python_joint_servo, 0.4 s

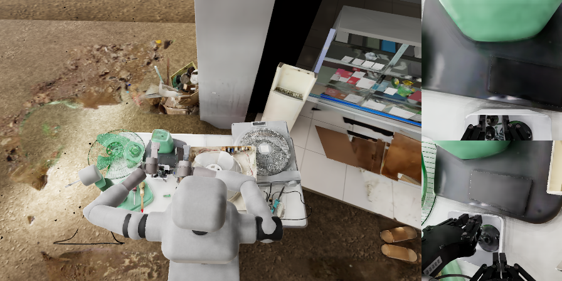R joints 51 -4 -86 -69 124 10 -50, 381 227 41, 24 49 -84, 4 -87 -50, 1. L joints -26 54 50 -101 -103 44 56, 426 300 17, 36 4 -93, 1 -100 -4, 23. Camera -157 -31 1347, 51 0 -86, 2 -100 1
right.servo_j([0.892, -0.063, -1.497, -1.198, 2.162, 0.174, -0.877])
right.gripper.move(0.001)
left.servo_j([-0.448, 0.946, 0.867, -1.769, -1.804, 0.760, 0.973])
left.gripper.move(0.023)

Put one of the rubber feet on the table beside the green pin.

right.gripper.move(0.000)
left.servo_j([-0.453, 0.939, 0.873, -1.758, -1.793, 0.769, 0.961])
left.gripper.move(0.011)
